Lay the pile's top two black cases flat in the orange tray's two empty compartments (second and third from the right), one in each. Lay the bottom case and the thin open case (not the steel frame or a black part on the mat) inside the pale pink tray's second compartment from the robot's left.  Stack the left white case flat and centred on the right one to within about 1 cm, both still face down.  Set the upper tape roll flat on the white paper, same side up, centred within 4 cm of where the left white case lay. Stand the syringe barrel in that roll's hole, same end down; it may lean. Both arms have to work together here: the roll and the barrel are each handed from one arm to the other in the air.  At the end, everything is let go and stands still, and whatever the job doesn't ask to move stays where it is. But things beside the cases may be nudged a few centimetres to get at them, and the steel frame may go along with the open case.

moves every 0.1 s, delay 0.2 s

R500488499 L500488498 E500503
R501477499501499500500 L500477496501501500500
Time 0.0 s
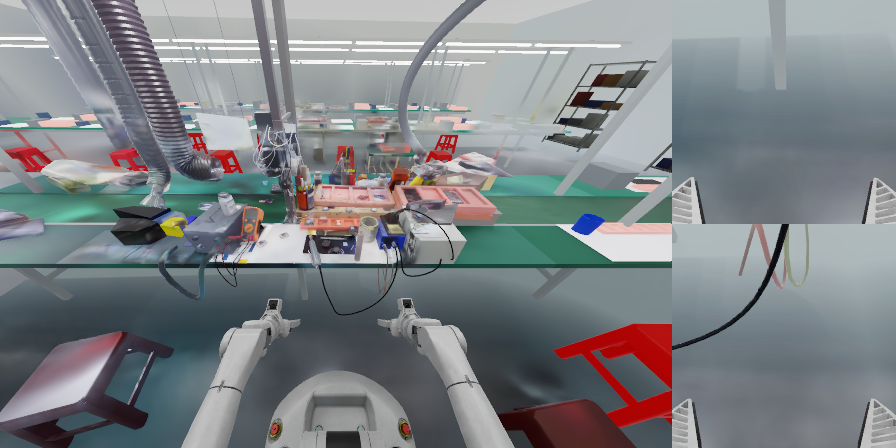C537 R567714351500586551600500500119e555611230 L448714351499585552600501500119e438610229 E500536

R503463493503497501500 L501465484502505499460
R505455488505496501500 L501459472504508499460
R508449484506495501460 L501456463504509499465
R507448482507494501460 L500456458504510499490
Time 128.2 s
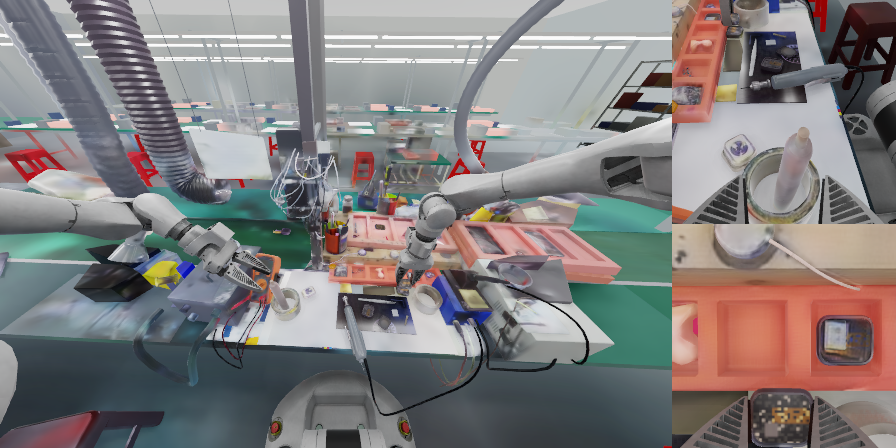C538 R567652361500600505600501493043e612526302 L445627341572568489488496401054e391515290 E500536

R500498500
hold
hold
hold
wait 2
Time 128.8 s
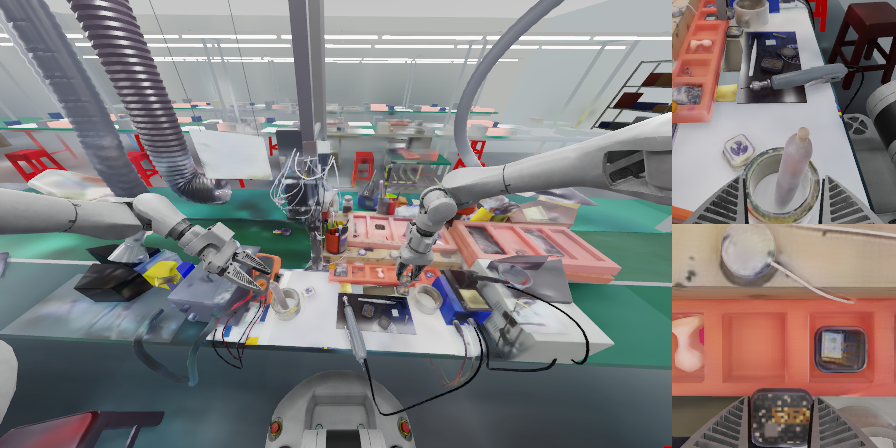C538 R567650362500600505600501494043e611524302 L445627341572568489488496401054e391515290 E500536

hold
R498500506
R497500512
R495502514
R494504512
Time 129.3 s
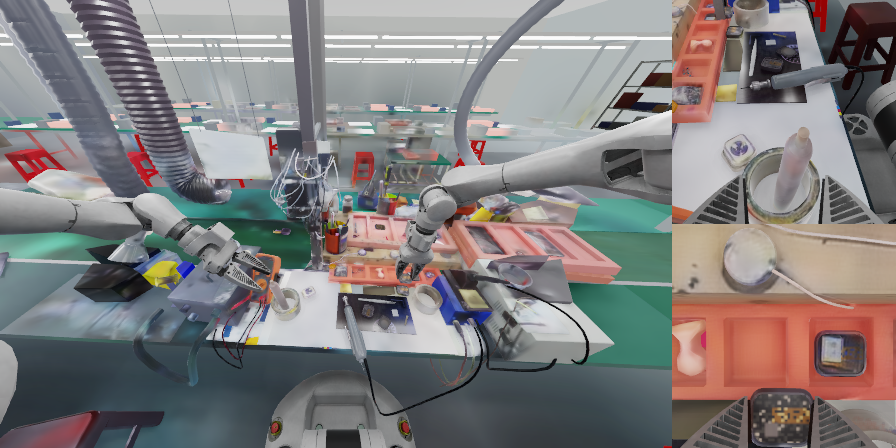C538 R567649365500600506600500494043e610525303 L445627341572568489488496401054e391515290 E500536

R494504512
R495504512
R495504511
R494508508
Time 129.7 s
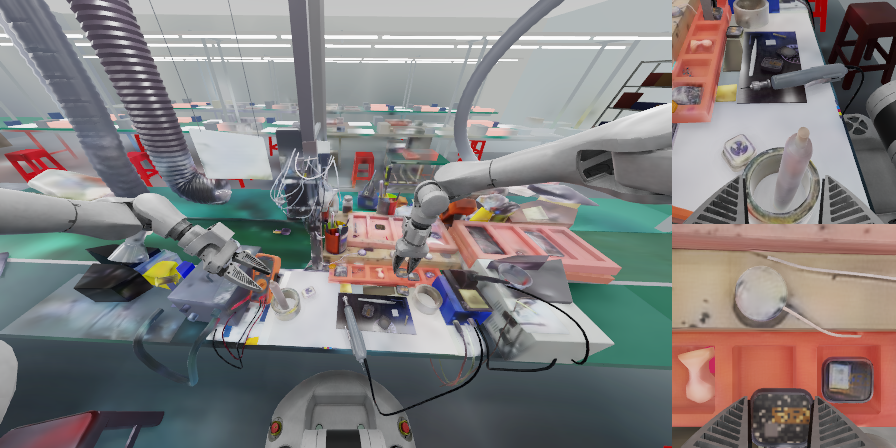C538 R565649371500600506600500494043e606526307 L445627341572568489488496401054e391515290 E500536

R492512507
R492514506
R494511504e494516504
R496510500e498515501
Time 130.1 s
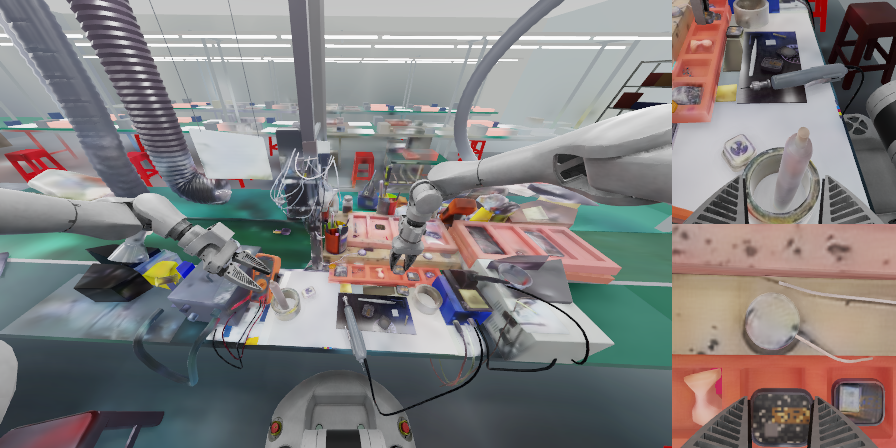C538 R563652375500600506600500494043e602529309 L445627341572568489488496401054e391515290 E500536

R503514496
R504512497
R502508499
R500505500500500499514
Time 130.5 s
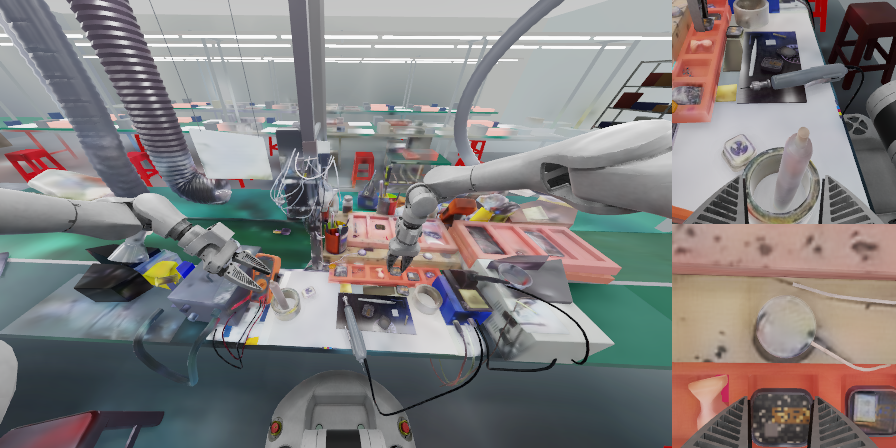C538 R562655375500600505600501494043e601533310 L445627341572568489488496401054e391515290 E500536

R500503500500500499511
R500503501501500500508
R500503500
R500502500
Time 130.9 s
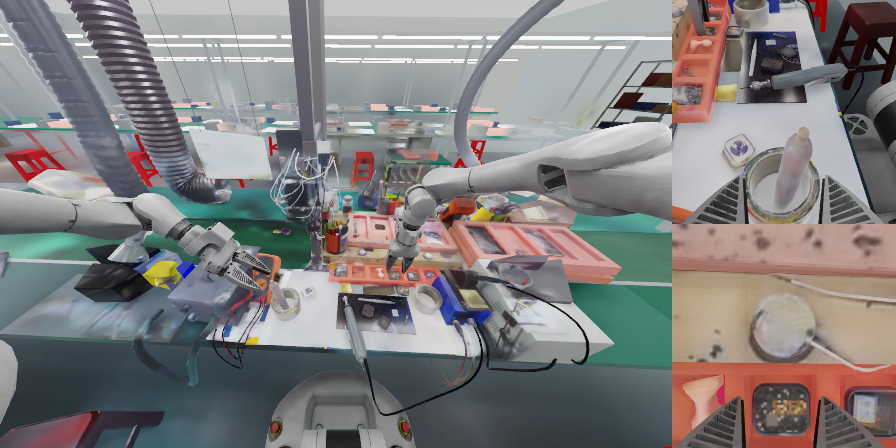C538 R562656375500600505600500494052e600533310 L445627341572568489488496401054e391515290 E500536

hold
R501492499
R501483497
R504475487
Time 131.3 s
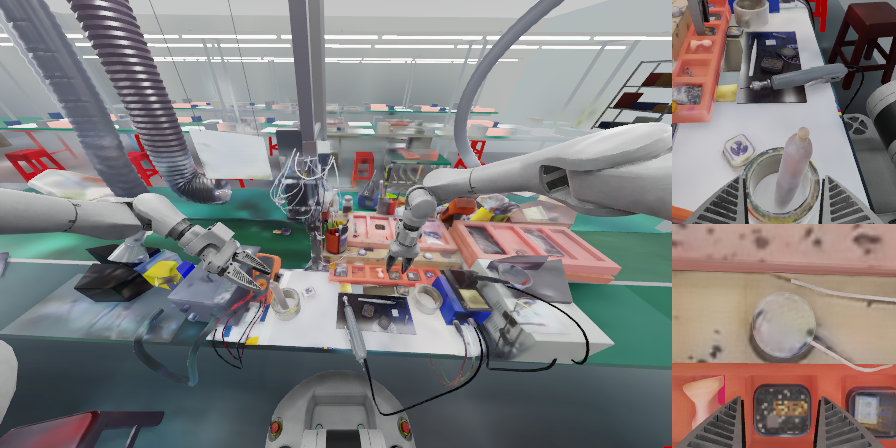C538 R562655374500600505600501494052e602532309 L445627341572568489488496401054e391515290 E500536

R506473477
R505482485
R502491497
R501498500
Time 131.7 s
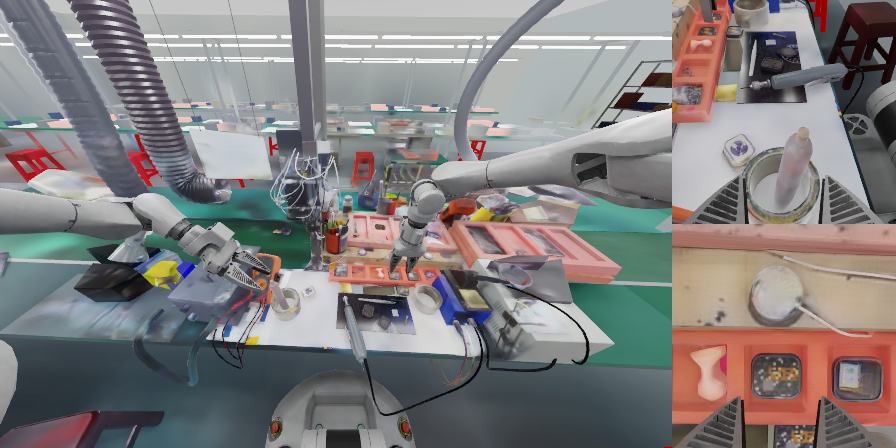C538 R563647368500600506600500494052e607527306 L445627341572568489488496401054e391515290 E500536

hold
hold
hold
hold
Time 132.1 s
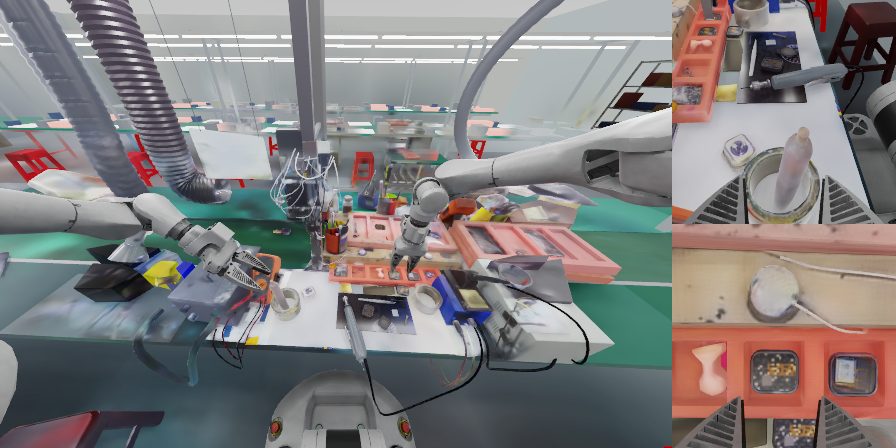C538 R563647368500600506600500494052e608526305 L445627341572568489488496401054e391515290 E500536

hold
R502500496e502498499
R507498486500500499500e509493492
R510496475e517488485
R509495468e521487480
R505494470e520488479
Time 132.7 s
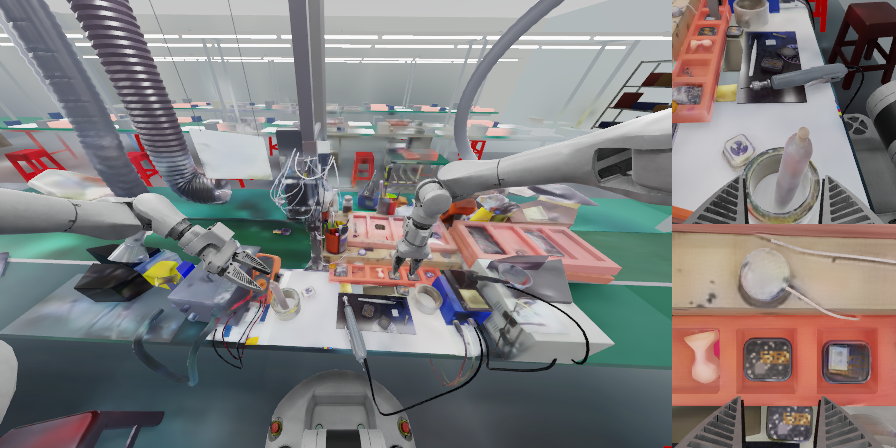C538 R566647362501600505600500494052e611524302 L445627341572568489488496401054e391515290 E500536

R501494480e513493485
R500496494e506497493
R501498501
R502500502
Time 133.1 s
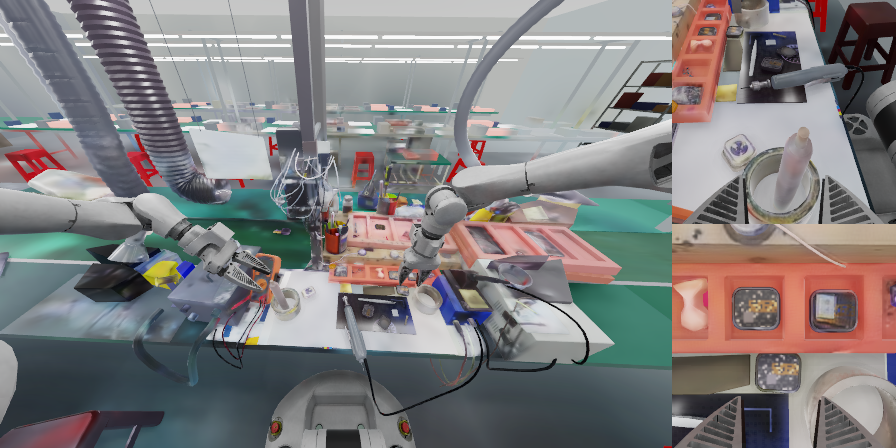C538 R567645353500600505600500494052e617521296 L445627341572568489488496401054e391515290 E500536

R502500502
hold
hold
hold
hold
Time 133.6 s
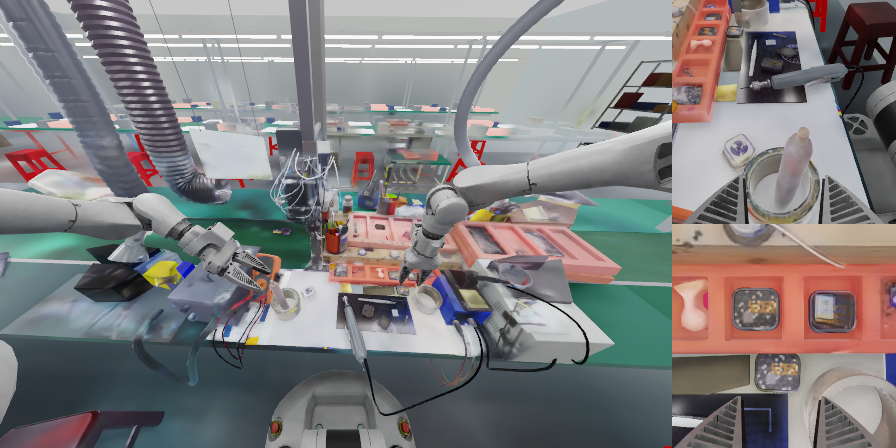C538 R567645353501600506600500494052e617521296 L445627341572568489488496401054e391515290 E500536

hold
R499504505
R498508509
R497510510
R497511509
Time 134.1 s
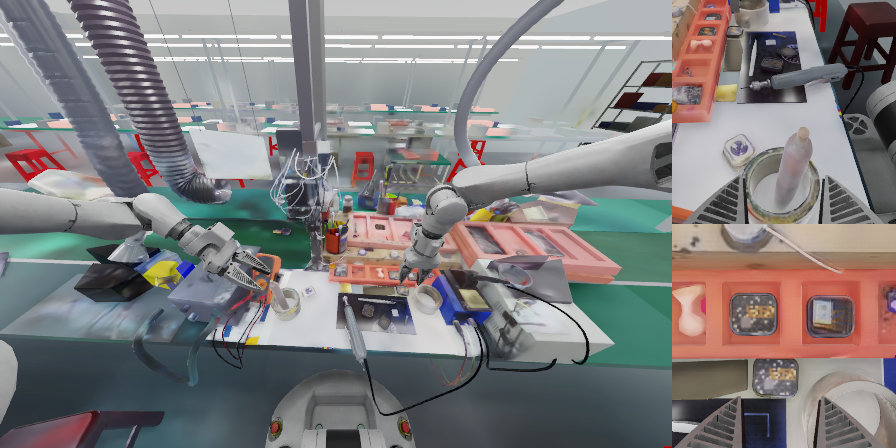C538 R567646356501600506600499493052e616521297 L445627341572568489488496401054e391515290 E500536

R497509506
R498511502
R498514500
R498516500
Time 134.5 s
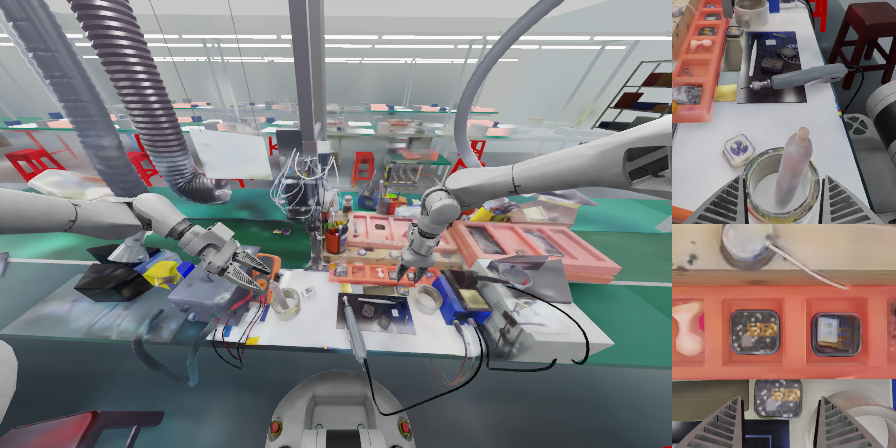C538 R567649359501600506600499494052e614523300 L445627341572568489488496401054e391515290 E500536

R497516500
R497516500
R498512499
R498510500
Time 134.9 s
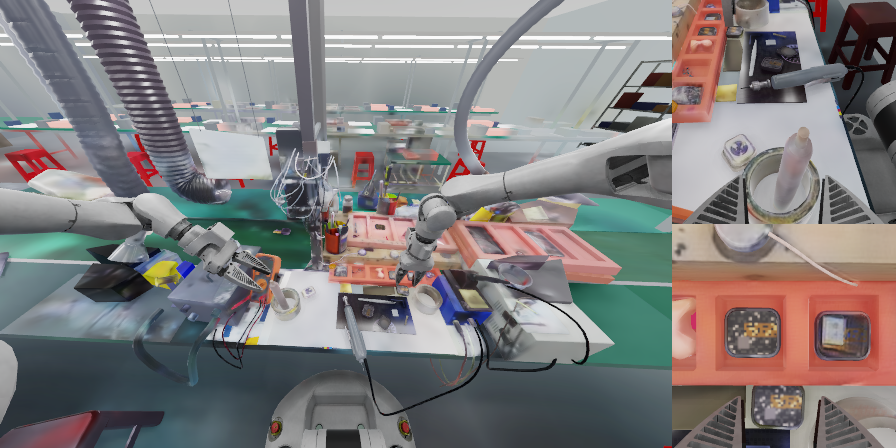C538 R567655359501600506600499494052e612526301 L445627341572568489488496401054e391515290 E500536

R498509500
R498510500
R498510500
R498510500
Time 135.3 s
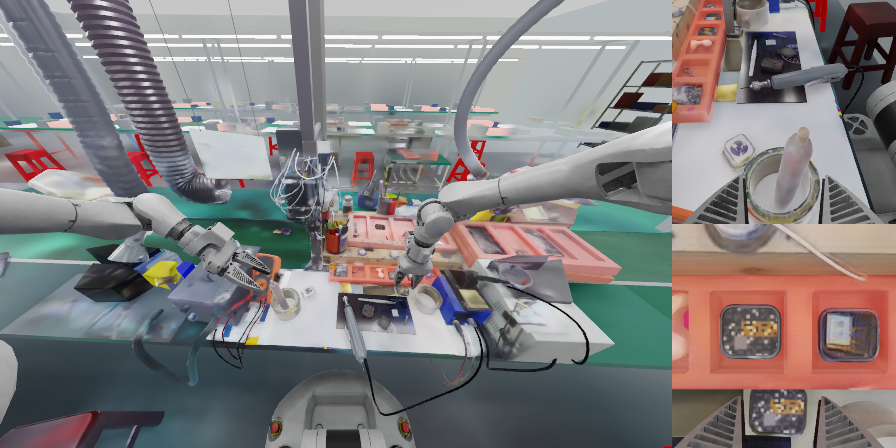C538 R567658358501600506600499494052e612528302 L445627341572568489488496401054e391515290 E500536

R498510500
R498508500
R498506500
R498504501499500501482
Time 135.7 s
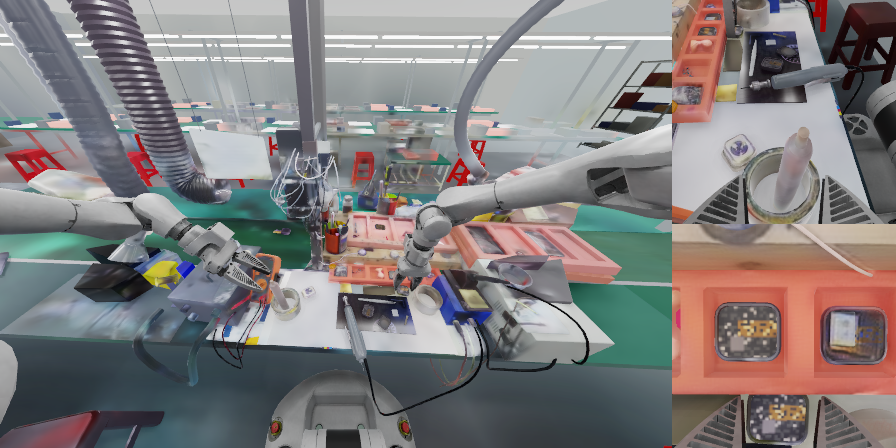C538 R567662358501600506600499494052e611529302 L445627341572568489488496401054e391515290 E500536

R498502501500500501482
R498501498499499501491
R497501498500500501492
R498501498500500501492
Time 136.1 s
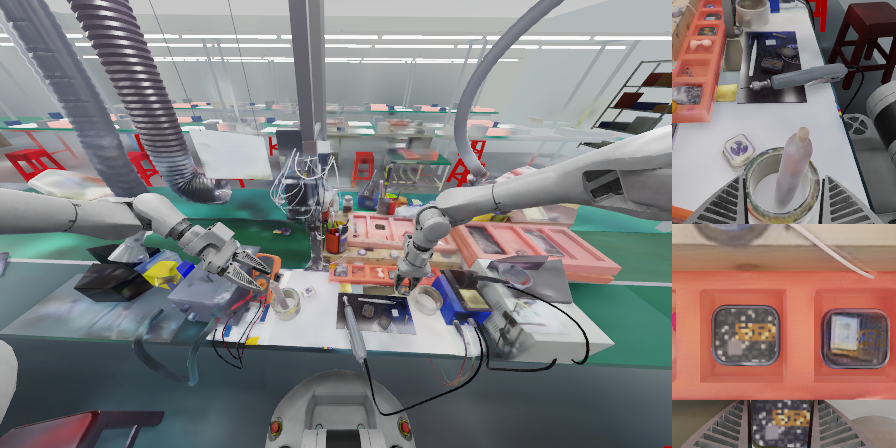C538 R567662359501600506600500494043e611530302 L445627341572568489488496401054e391515290 E500536

R498501499
R498498498
R498496497
R498489497
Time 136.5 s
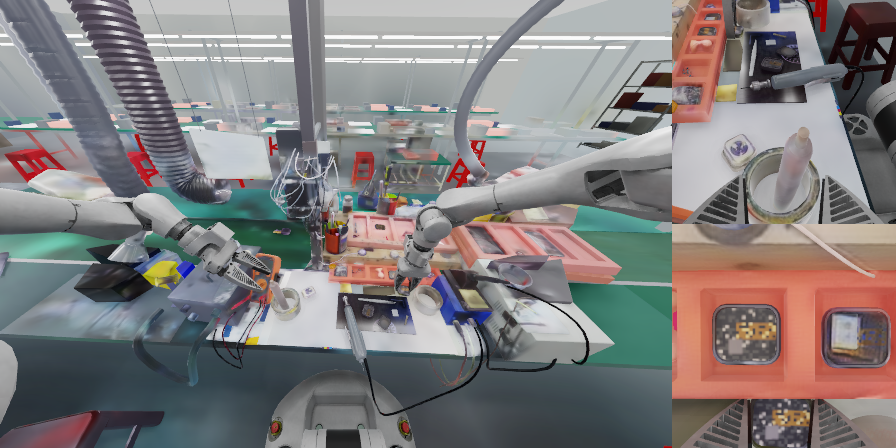C538 R567662359500600506600500494043e612529302 L445627341572568489488496401054e391515290 E500536

R500483497
R498478499
R498475501
R492468511503499500490
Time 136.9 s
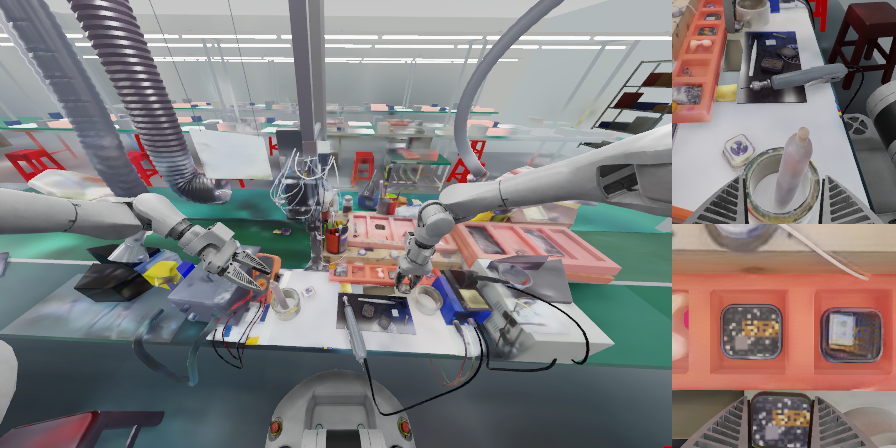C538 R567656359500600506600500494043e613527301 L445627341572568489488496401054e391515290 E500536

R487462520506498500490
R484458526508499500490
R485457528508499500490
R484457528508499500490
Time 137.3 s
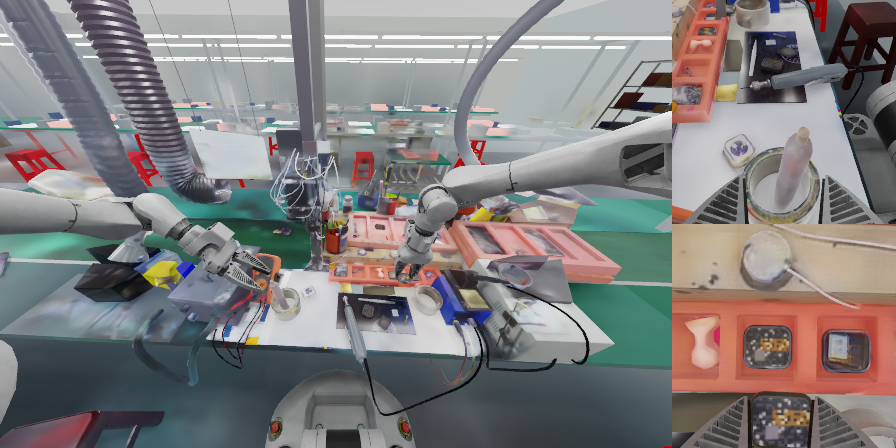C538 R564643365501599512600500496043e613521300 L445627341572568489488496401054e391515290 E500536

R484458528509499500490
R489474517505499501490
R494490506e498491501
R497498499e498494501
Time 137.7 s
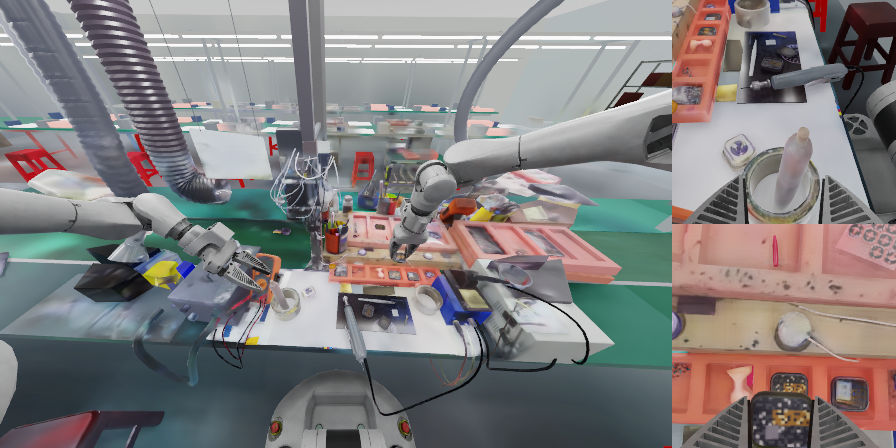C538 R559629375501597523600500497043e612515300 L445627341572568489488496401054e391515290 E500536

R498498500
R498499500
R498501499
R498501499
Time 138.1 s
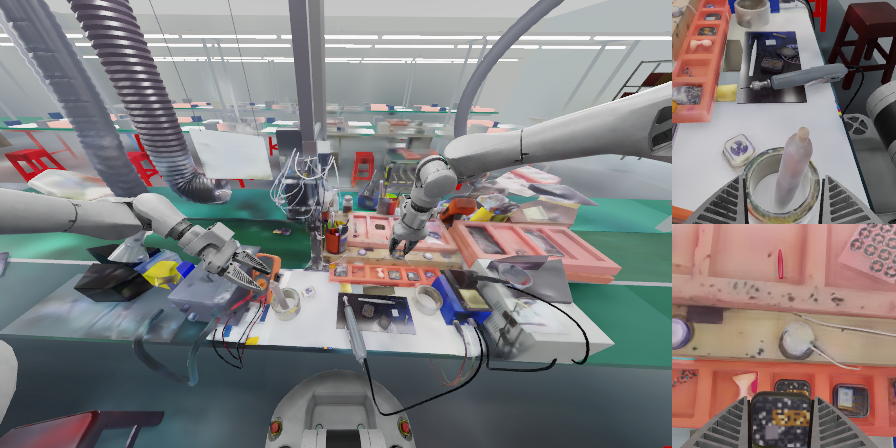C538 R559628375501597523600500498043e612513300 L445627341572568489488496401054e391515290 E500536

hold
hold
hold
R501501503e499500501
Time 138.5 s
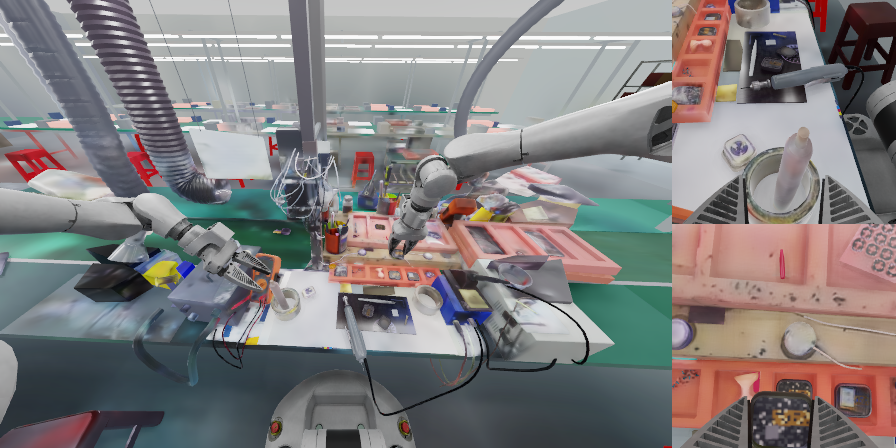C538 R558628375500597522600501498043e611513301 L445627341572568489488496401054e391515290 E500536

R503501513501501499490e494502506
R505503525502502498490e488504511
R504503537503502498490e482507517
R503503544503502498490e476510520
R500503548503502498490e471513522
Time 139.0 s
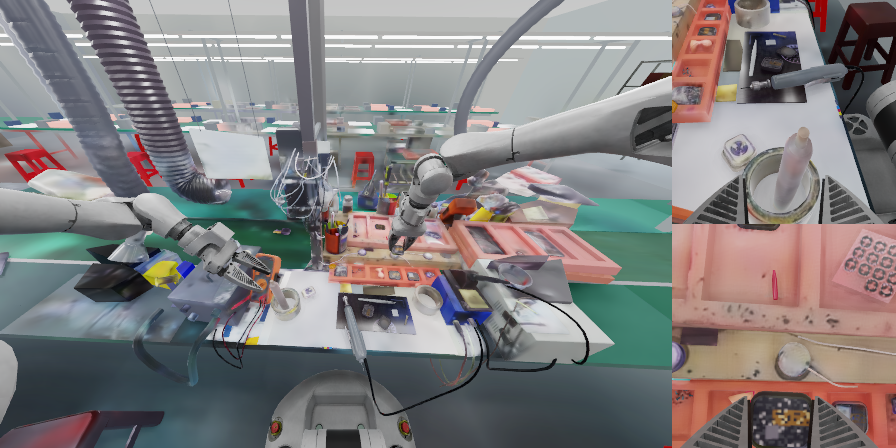C538 R560628384502597525600499495043e607515305 L445627341572568489488496401054e391515290 E500536

R496503549503502498490e468516522
R491504546504501499490e467518521
R487504541503501500490e468519518
R486503535503501501490e469519515
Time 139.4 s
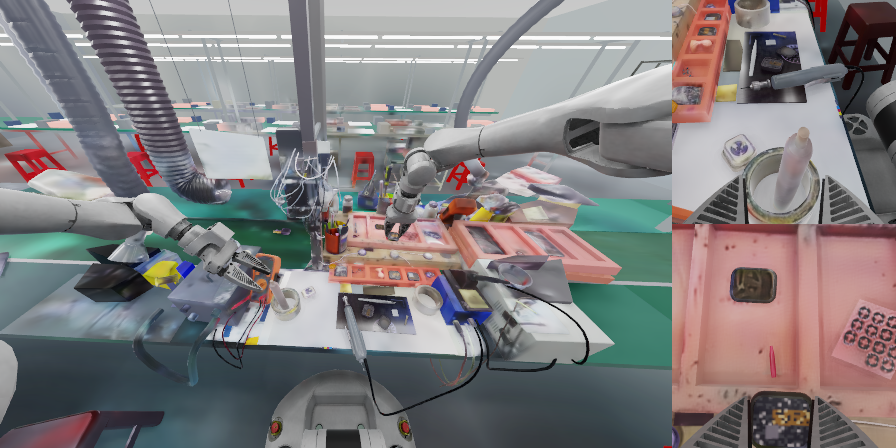C538 R559628404505595530600498491043e596520312 L445627341572568489488496401054e391515290 E500536

R485503528503501501490e474517511
R488504519e479514508
R492503511501500500490e486509505
R496502504e494504502
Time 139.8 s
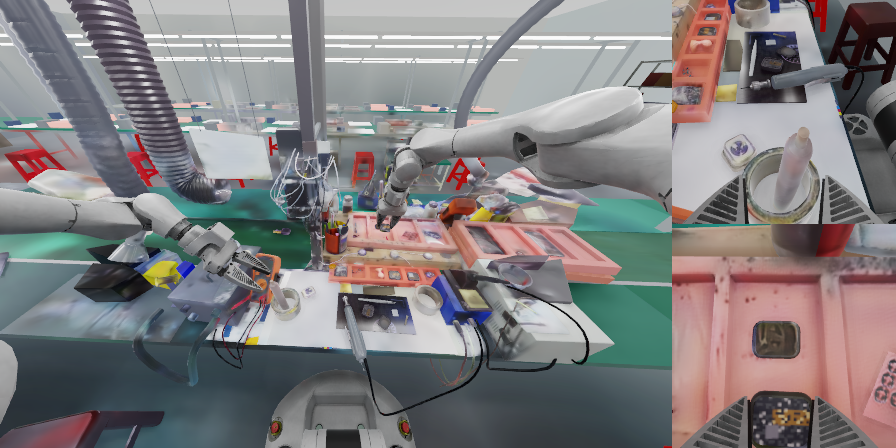C538 R554628416504594534599500489043e587525317 L445627341572568489488496401054e391515290 E500536

R499501501
hold
hold
hold
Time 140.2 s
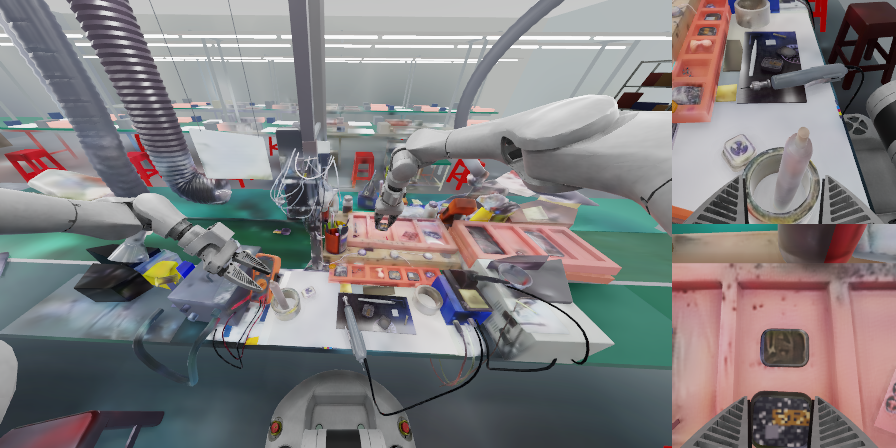C538 R553629417504594534599500489043e584527318 L445627341572568489488496401054e391515290 E500536

R501505504
R501510508
R500513508
R499512505
R499513502
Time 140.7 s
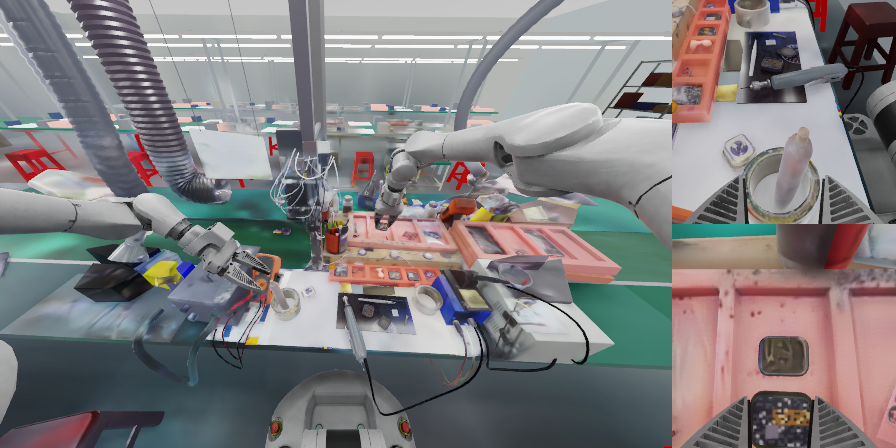C538 R554631420504594535599500489043e581530318 L445627341572568489488496401054e391515290 E500536

R500515501
R500516500e491518500
R501515499e493516500
R503516496
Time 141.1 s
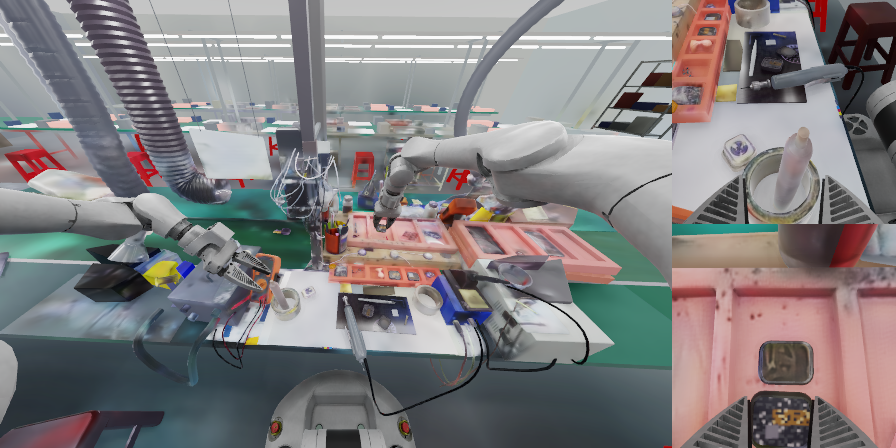C538 R553635422503593535599501490043e577535319 L445627341572568489488496401054e391515290 E500536

R502511497
R501507498
R502503499500500500514
R502502500500500500510
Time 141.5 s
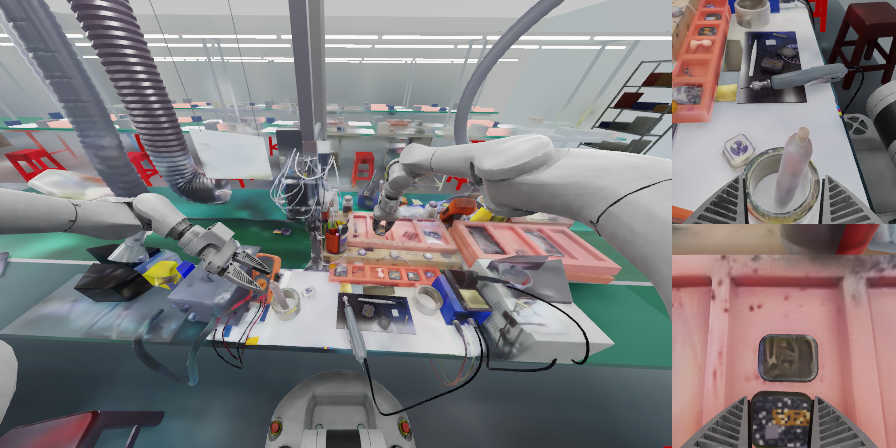C538 R553639421503594534599500489043e576539319 L445627341572568489488496401054e391515290 E500536

R502501500500500500507e498501500
R502500500
R501501498
R501501499
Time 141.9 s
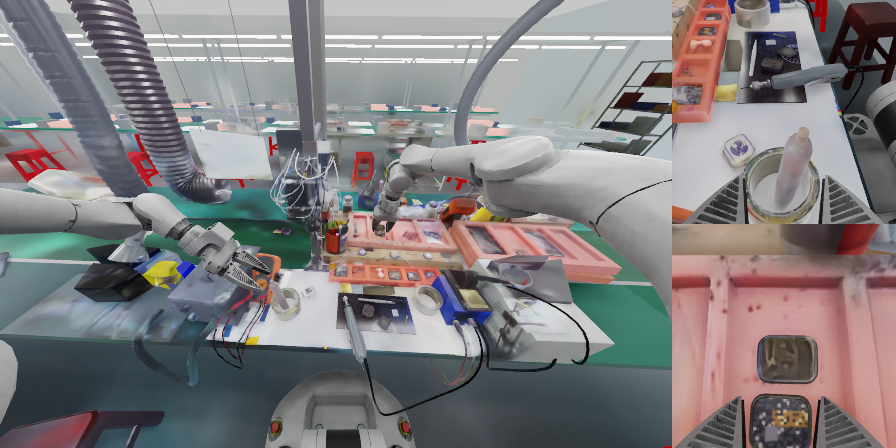C538 R553640422503594535599501489052e576539319 L445627341572568489488496401054e391515290 E500536

R501491497
R501481496
R499468486497501501500
R499463475494501501500
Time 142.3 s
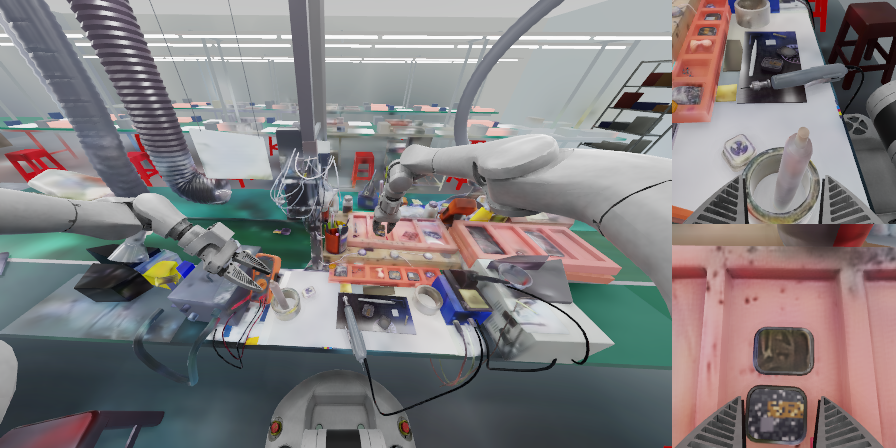C538 R554638419504594533600500490052e579536318 L445627341572568489488496401054e391515290 E500536

R499460463492500501500
R500458458490500502500
R500471476494500502500
R500486495
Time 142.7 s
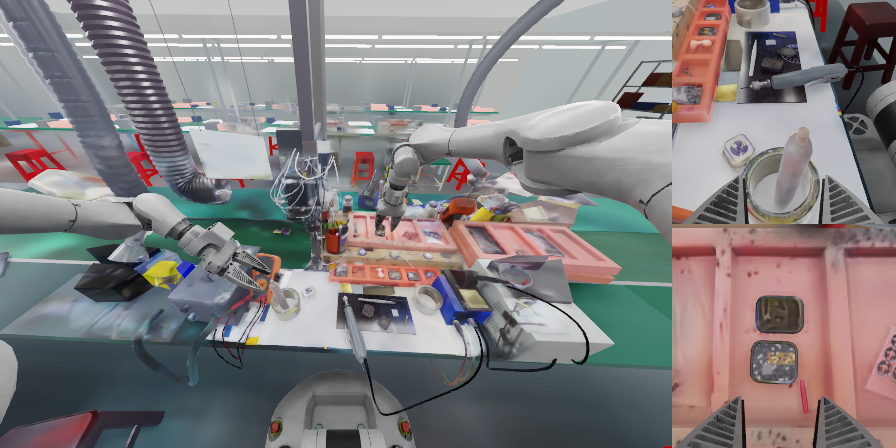C538 R554625404503598521599500489052e585528317 L445627341572568489488496401054e391515290 E500536

R498496500
R498497501
R498497502
R498497502
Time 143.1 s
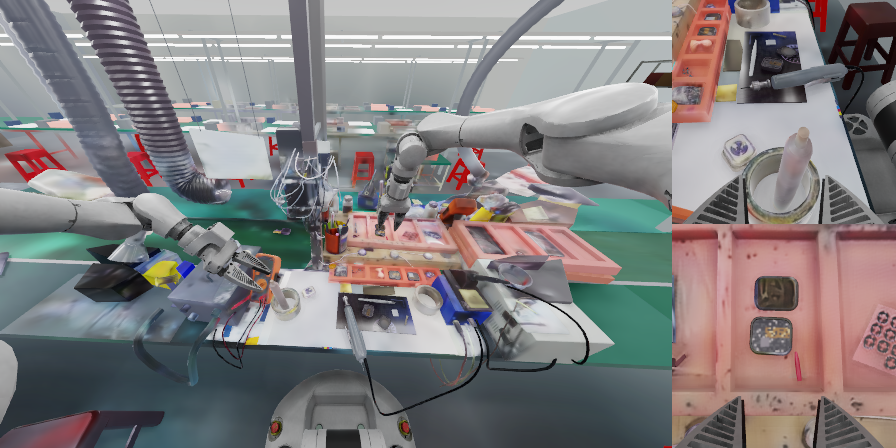C538 R554622403502598520599500489052e587524317 L445627341572568489488496401054e391515290 E500536

R498498501
hold
hold
hold
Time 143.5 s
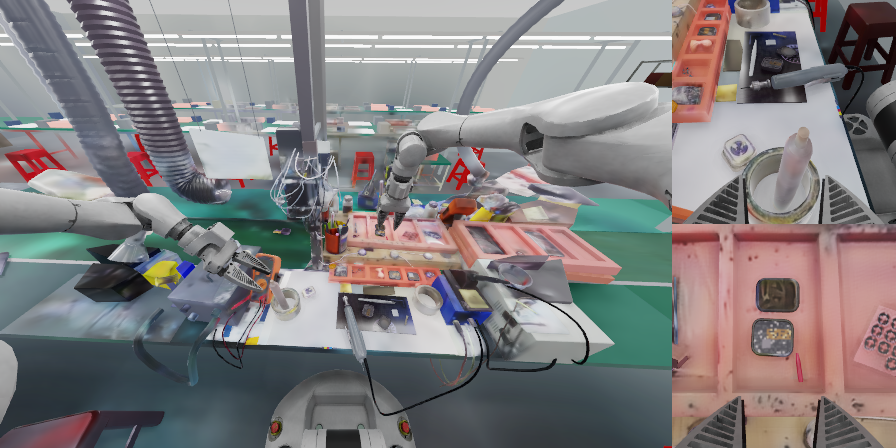C538 R554621403502598520599500489052e587524317 L445627341572568489488496401054e391515290 E500536

hold
hold
hold
hold
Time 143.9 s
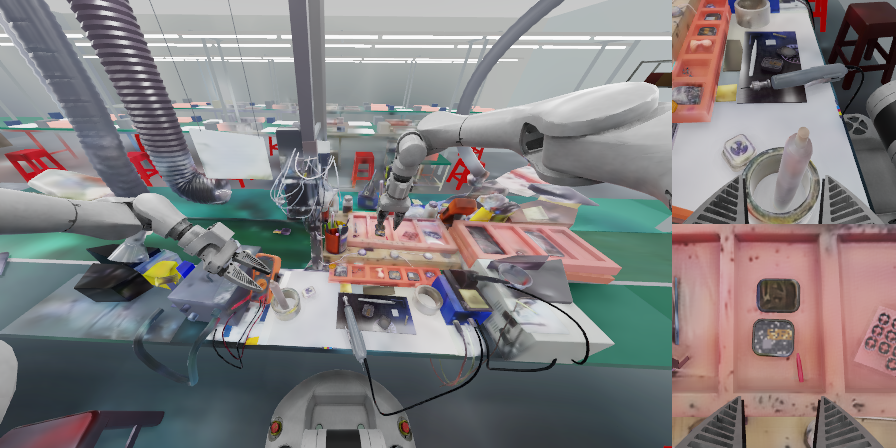C538 R554621403502598520599500489052e587524317 L445627341572568489488496401054e391515290 E500536

hold
hold
hold
hold
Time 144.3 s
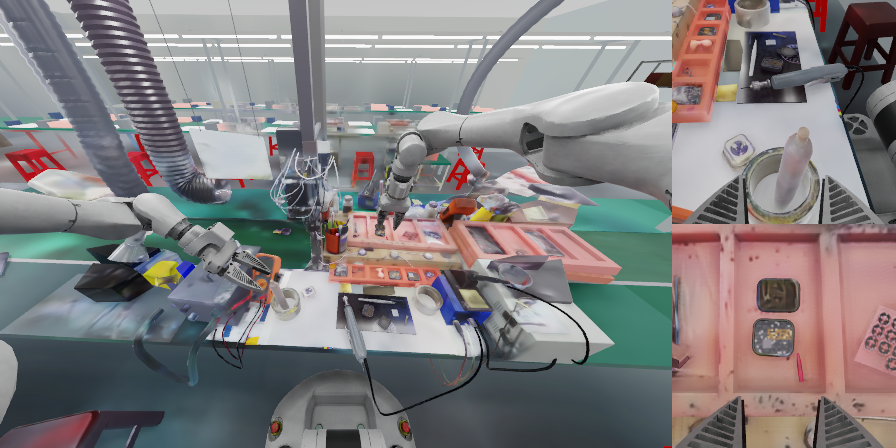C538 R554621403502598520599500489052e587524317 L445627341572568489488496401054e391515290 E500536

hold
hold
hold
hold
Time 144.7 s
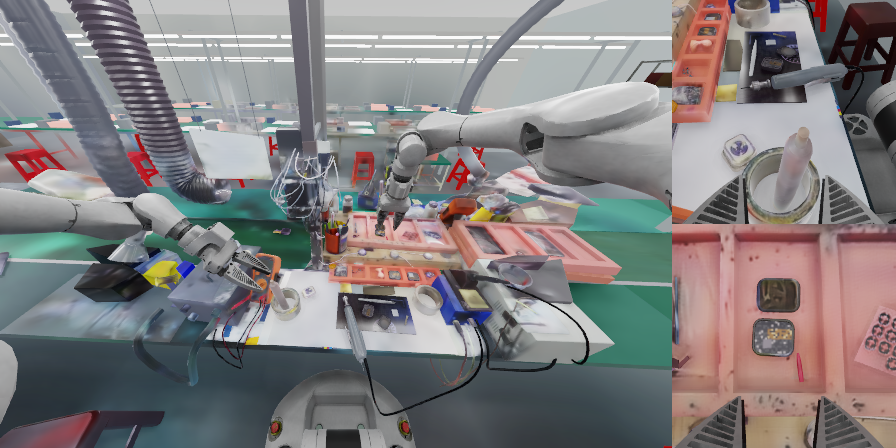C538 R554621403502598520599500489052e587524317 L445627341572568489488496401054e391515290 E500536

done
